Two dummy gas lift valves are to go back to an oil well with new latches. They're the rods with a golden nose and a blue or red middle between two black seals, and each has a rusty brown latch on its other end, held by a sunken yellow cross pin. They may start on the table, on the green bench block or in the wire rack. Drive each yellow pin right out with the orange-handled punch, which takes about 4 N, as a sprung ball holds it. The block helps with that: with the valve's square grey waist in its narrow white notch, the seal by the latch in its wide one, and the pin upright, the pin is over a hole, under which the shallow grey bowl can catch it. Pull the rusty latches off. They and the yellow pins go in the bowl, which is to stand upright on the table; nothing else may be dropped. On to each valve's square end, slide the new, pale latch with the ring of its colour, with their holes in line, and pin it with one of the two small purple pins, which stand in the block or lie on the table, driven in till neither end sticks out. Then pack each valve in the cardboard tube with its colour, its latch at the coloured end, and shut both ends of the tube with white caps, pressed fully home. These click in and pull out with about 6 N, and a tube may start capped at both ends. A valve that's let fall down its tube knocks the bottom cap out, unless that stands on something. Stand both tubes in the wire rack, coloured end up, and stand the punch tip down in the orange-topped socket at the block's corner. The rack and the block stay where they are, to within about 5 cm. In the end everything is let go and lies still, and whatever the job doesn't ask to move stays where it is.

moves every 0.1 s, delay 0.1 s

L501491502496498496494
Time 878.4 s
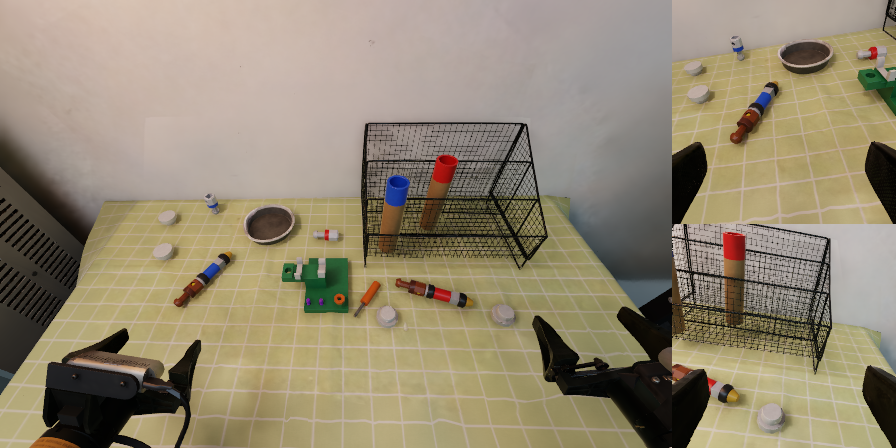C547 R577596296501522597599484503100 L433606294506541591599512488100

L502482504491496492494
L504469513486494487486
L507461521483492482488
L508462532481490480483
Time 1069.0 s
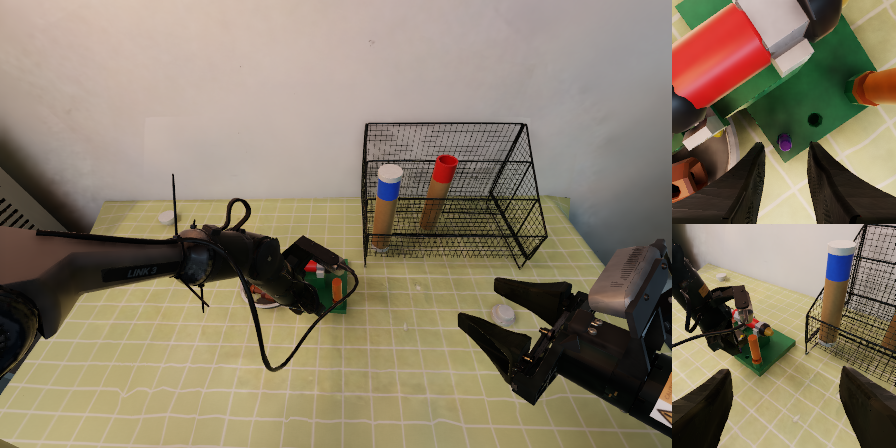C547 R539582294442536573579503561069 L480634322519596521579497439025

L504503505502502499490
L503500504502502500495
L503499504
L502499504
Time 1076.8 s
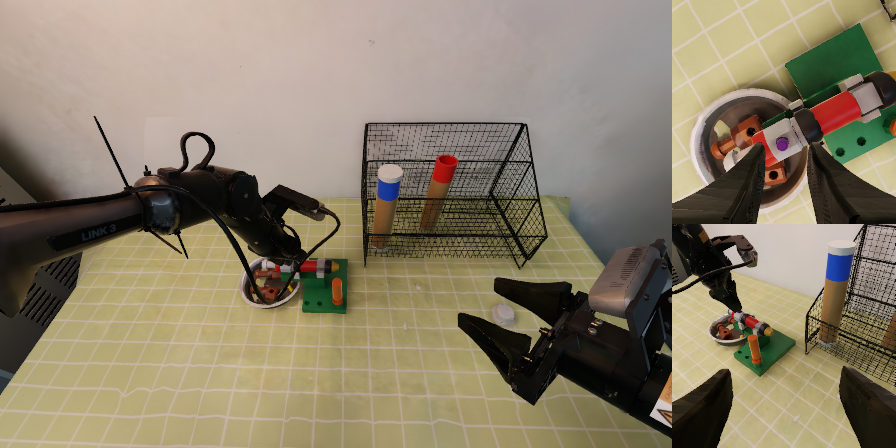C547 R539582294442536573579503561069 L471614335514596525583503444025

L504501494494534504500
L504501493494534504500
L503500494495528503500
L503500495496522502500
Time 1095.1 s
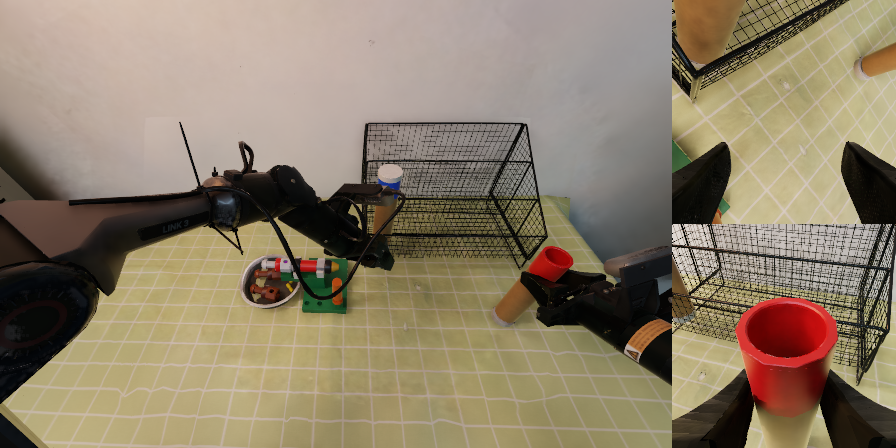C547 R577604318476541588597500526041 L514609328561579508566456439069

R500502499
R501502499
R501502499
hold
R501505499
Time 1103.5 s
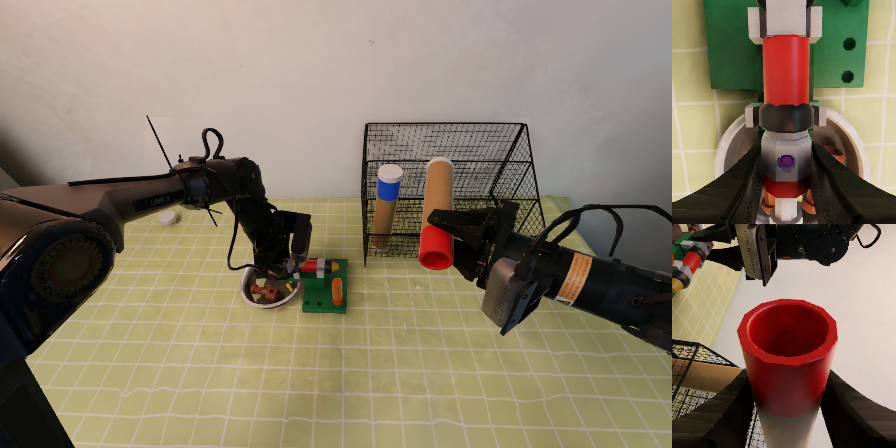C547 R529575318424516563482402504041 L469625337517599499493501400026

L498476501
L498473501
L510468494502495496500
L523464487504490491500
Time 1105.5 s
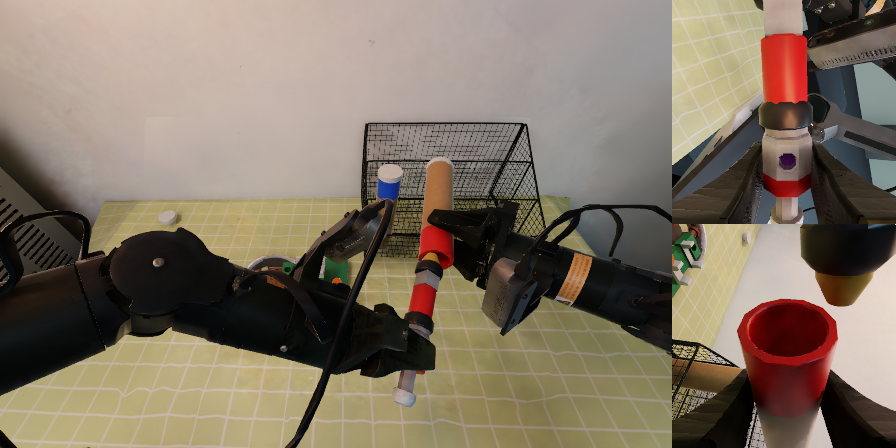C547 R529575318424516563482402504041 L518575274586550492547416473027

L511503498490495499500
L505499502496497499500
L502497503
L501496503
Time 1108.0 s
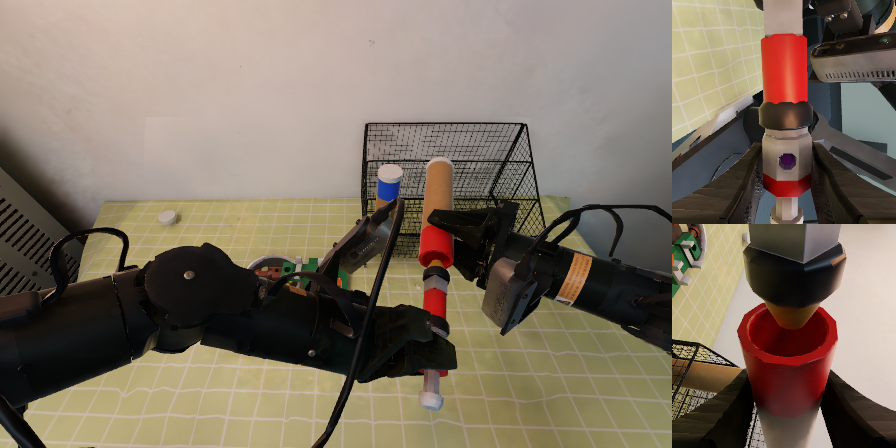C547 R529575318424516563482402504041 L522575275588547494546413484027

L499502497
L499501499
hold
hold
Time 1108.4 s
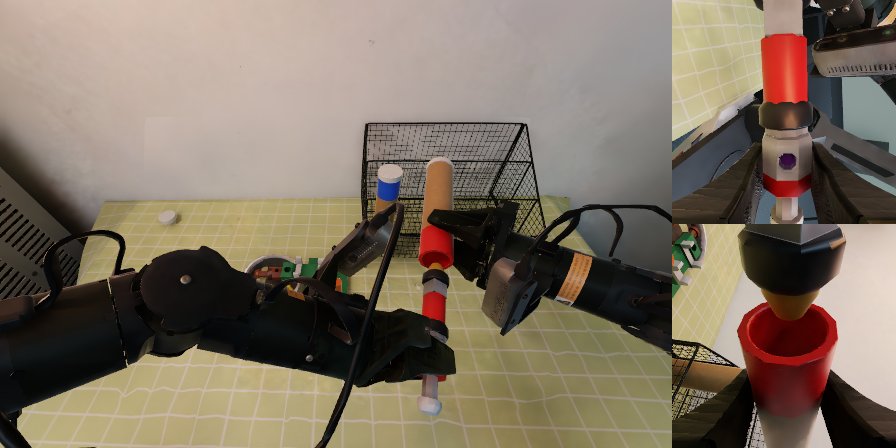C547 R529575318424516563482402504041 L521576274588548494546413483027

hold
L501500506
L502501511
L504500514
L506500516
L507499516500501499500
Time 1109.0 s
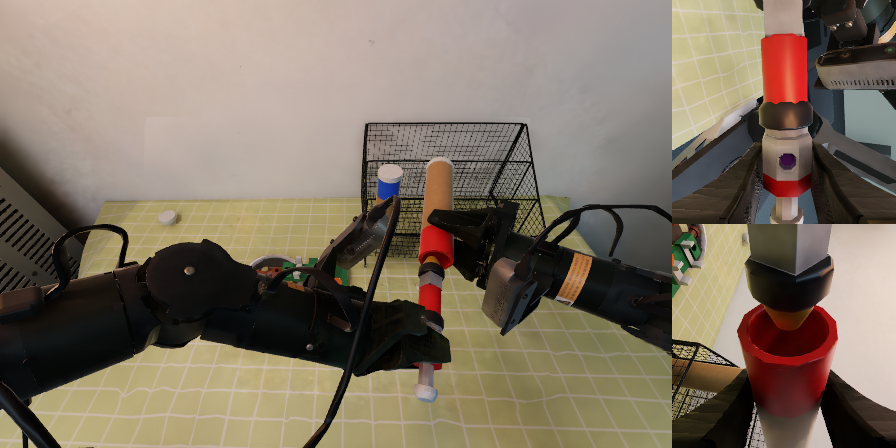C547 R529575318424516563482402504041 L521576277587548496547413483027

L507498516
L507498515
L507498517
L506498513
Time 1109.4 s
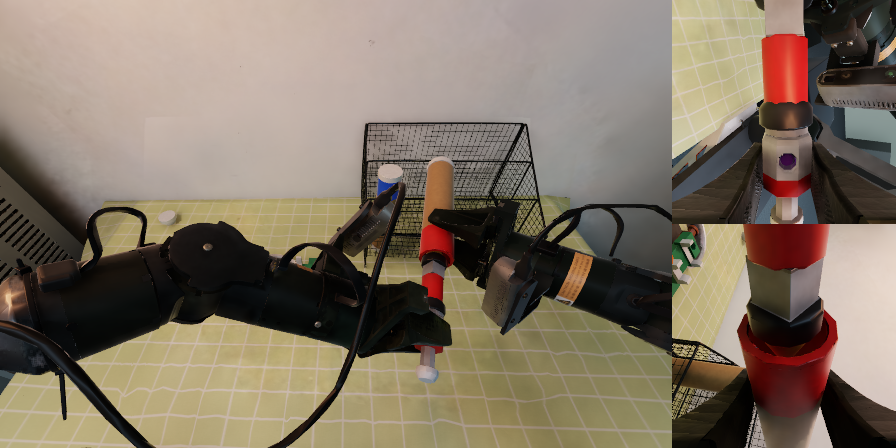C547 R529575318425516564483402504041 L523576281587548494547413482027

L504498510
L503499506
L503499505
L503499504
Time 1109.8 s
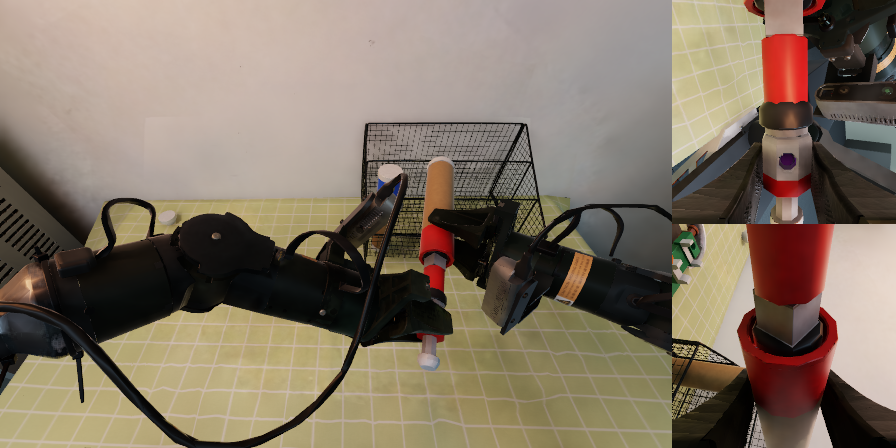C547 R529575318425516564483402504041 L524576283587548495547413482027

L502499504
L502499503
L502499501
hold
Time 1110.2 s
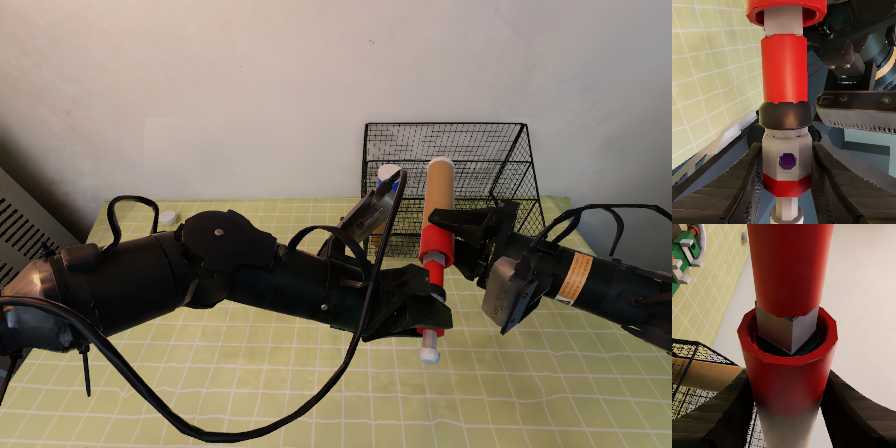C547 R529575318425516564483402504041 L524576285588548495546413483027

hold
hold
hold
hold
hold
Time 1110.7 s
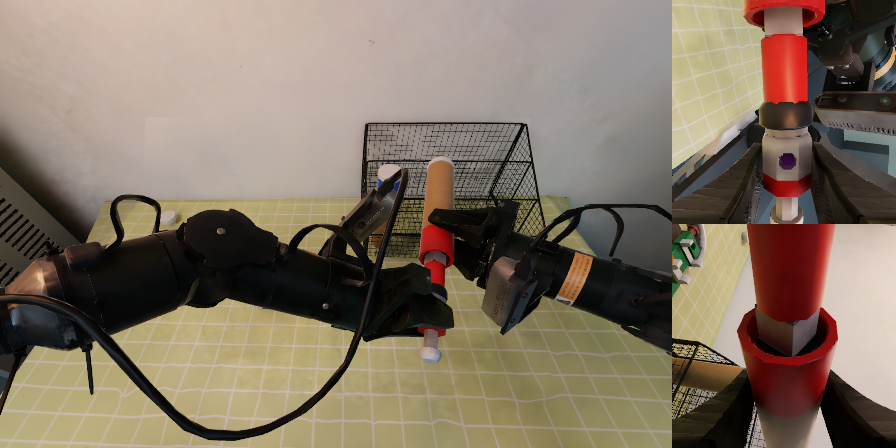C547 R529575318425516564483402504041 L524576284588548495546413483027

hold
L501500504501500500500
L502500508502499500500
L503500514
L504500518
L504500520
L505500520
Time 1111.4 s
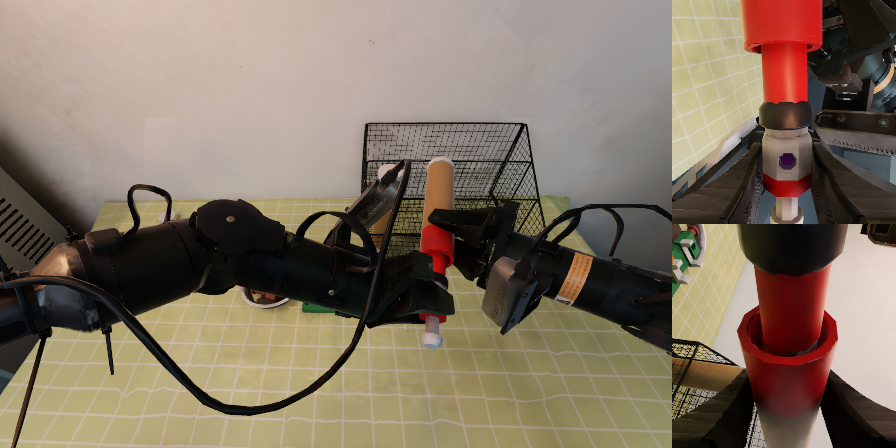C547 R529575318425516564483402504041 L526576289588548496546413482027

L505500519
L504500519
L504500518
L503500517
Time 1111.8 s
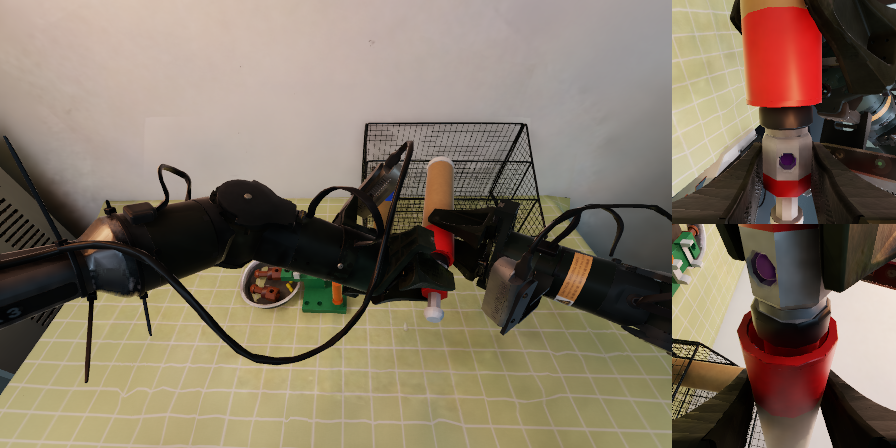C547 R529575318425516564483402504041 L528576295588547496546413483027

L502500512
L500501506
L499502501
L499502500
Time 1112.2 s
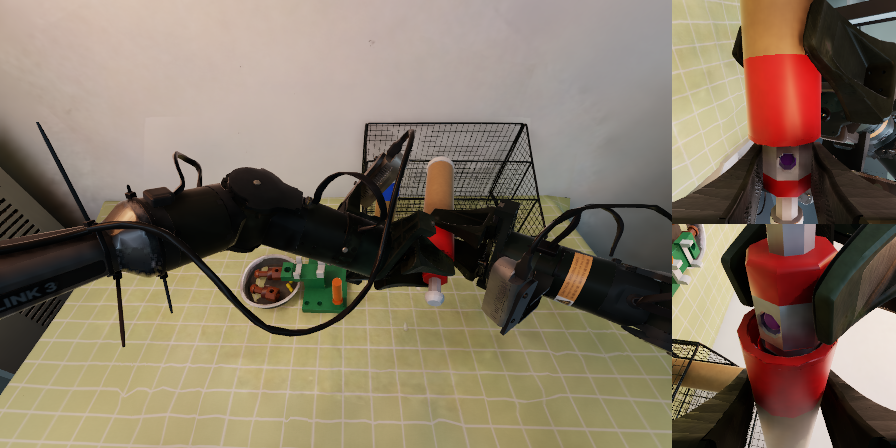C547 R529575318425516564483402504041 L529575299588547496546413483027

hold
L499502500
hold
hold
hold
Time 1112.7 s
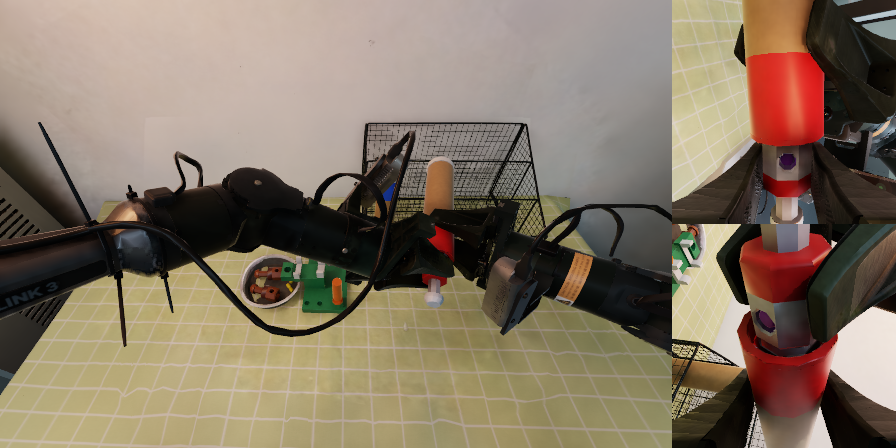C547 R529575318425516564483402504041 L529576299588547496546413482027

hold
L500500500500500500514
L499500500500500500513
L485493500501500500507
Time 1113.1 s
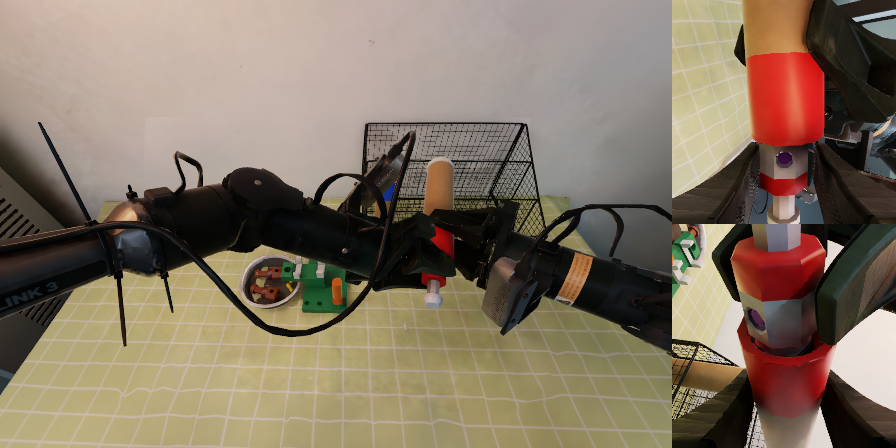C547 R529575318424516564482402504041 L529576299588547496546413482036

R500498501 L470487501
R500498501 L461486511514504507500
R500498501 L459491521527508513500
R500498501 L458504537536512522507
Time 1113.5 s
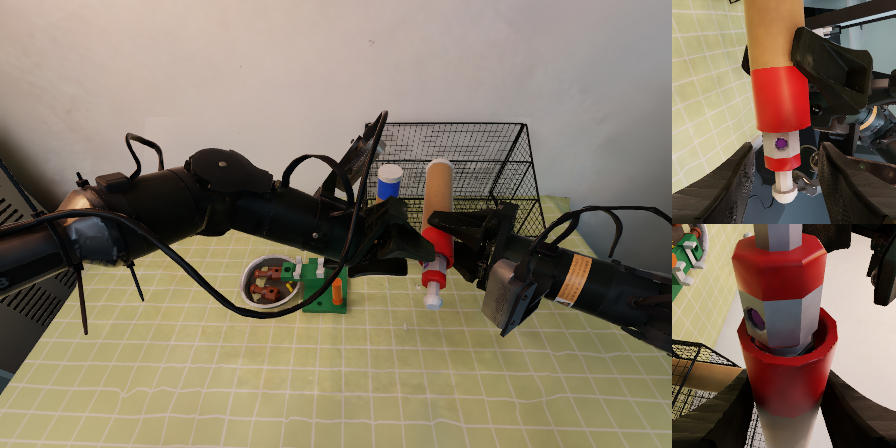C547 R529576318424517563482402504041 L520571303587550499548416474039

R500498501 L457513549540513527507
R501499502 L452525557537513532507
R501498502 L449536561532512535500
R501499501 L445541561526511536506
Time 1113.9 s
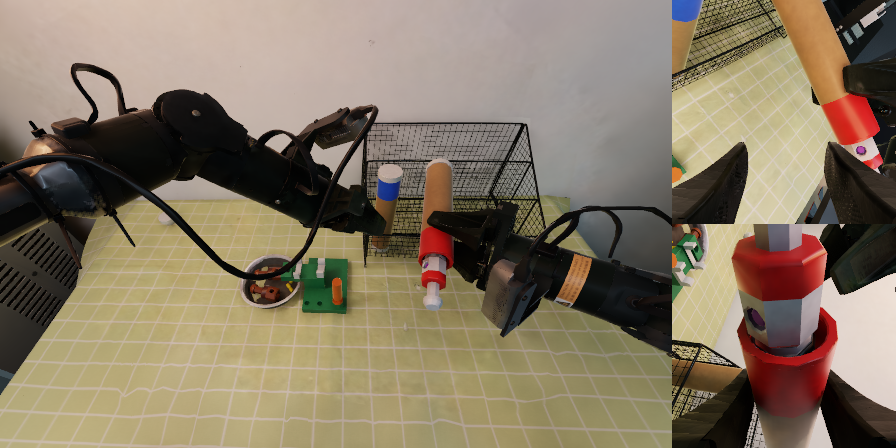C547 R529576318424517563482402504041 L506574319571570512559452435048

L443543560522510535500
L441543556517510534505
L439542554514510534500
L437542551510511534505
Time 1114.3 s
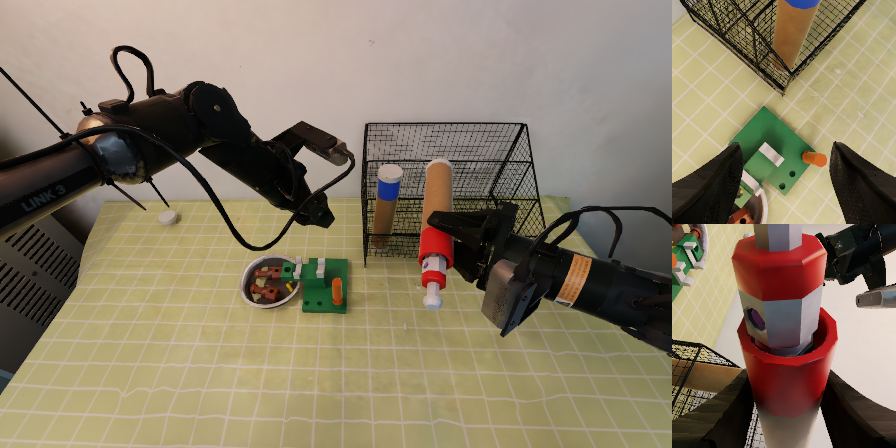C547 R529576318424517563482402504041 L488588338543587525560494420055

L435542549508511534500
L432542545505512534505
L431541543503512534500
L428540539501513534500
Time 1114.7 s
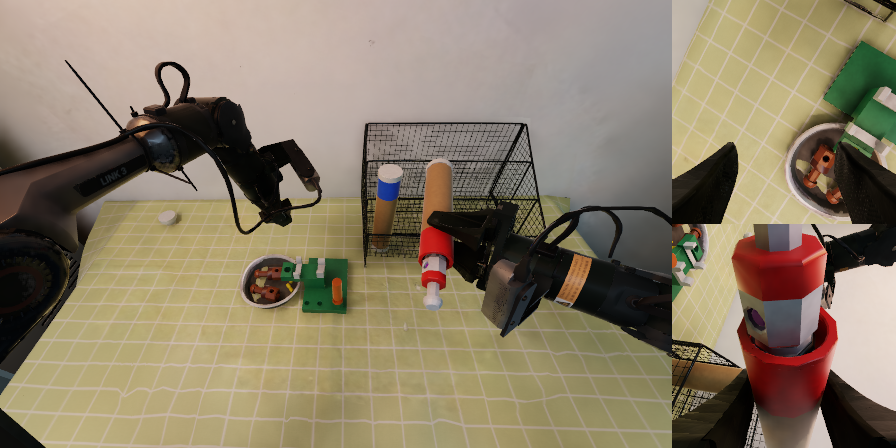C547 R529576318424516563482402504041 L466601355512595530545521413060

L427538537499514534500
L425537534497514535505
L423535532495515535505
L421532528492516535500
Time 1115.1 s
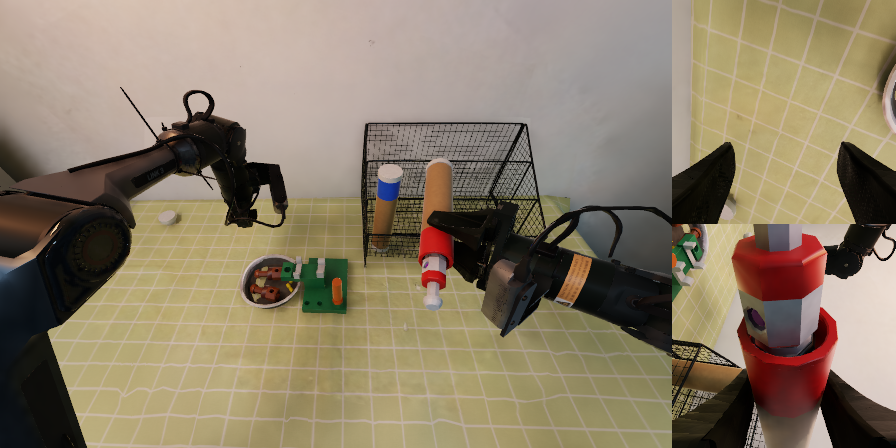C547 R529576318424516563482402504041 L443614368482594529520533408064

L419530526490516536500
L418525525489517536500
L417521524487518537500
L424514521487517534500
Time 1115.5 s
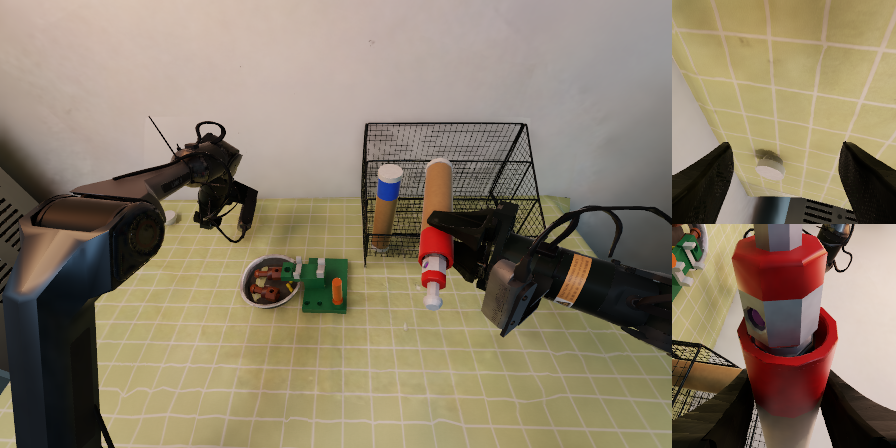C547 R529576318424516563482402504041 L416624377452584527490525404066

L432508518487515531500
L449503513490511524500
L462499509492509519500
L479498505495505511500
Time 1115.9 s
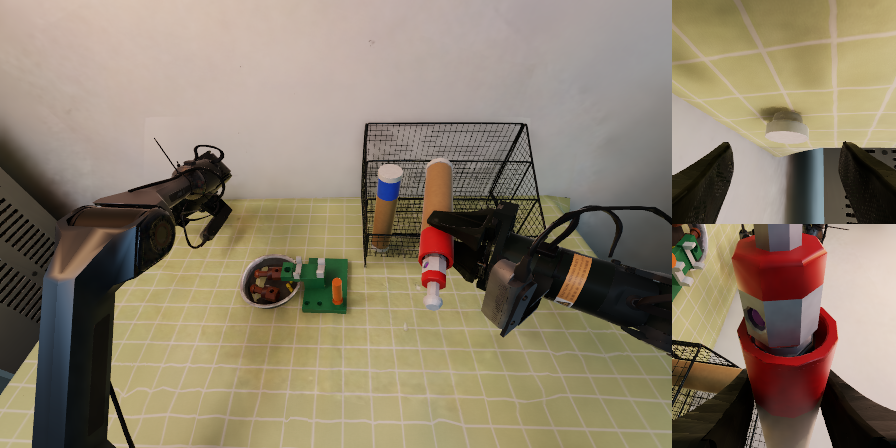C547 R529576318424516563482402504041 L395627383432569527469506405066

L491499502498503506500
L498500501499501503500
hold
hold
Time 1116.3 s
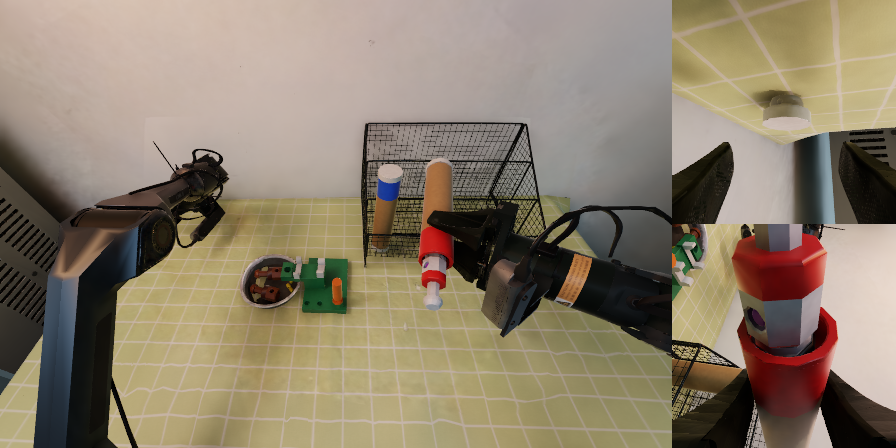C547 R529576318424516563482402504041 L392626385429565527466502406066

hold
hold
hold
hold
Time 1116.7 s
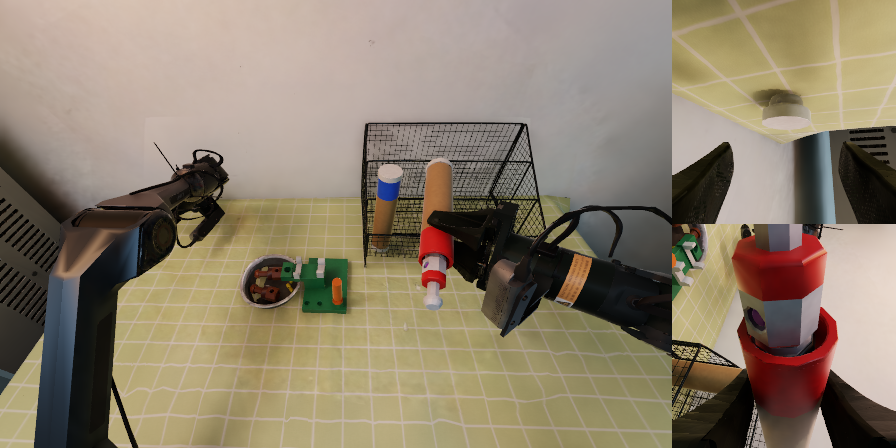C547 R529576318424516563482402504041 L391626385428564527465501406066

hold
L491509503
L482517507
L478521510
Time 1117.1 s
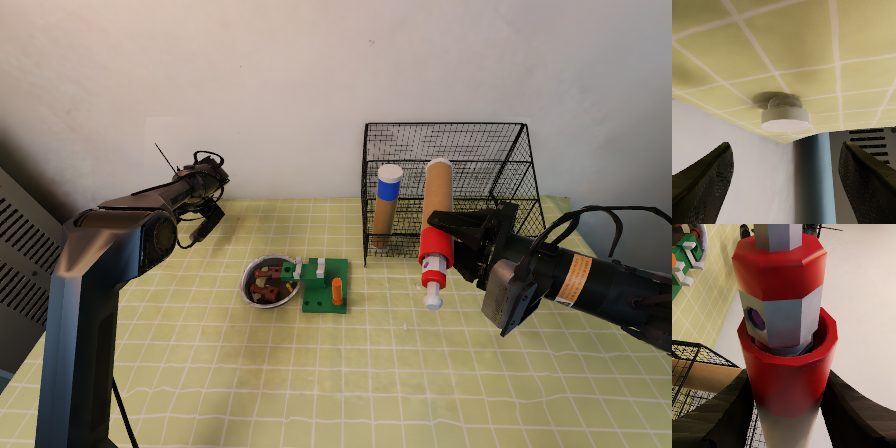C547 R529576318424516563482402504041 L390628385428564527466500406066

L475519511
L480513511
L485508510502502500500
L492503508502503500484
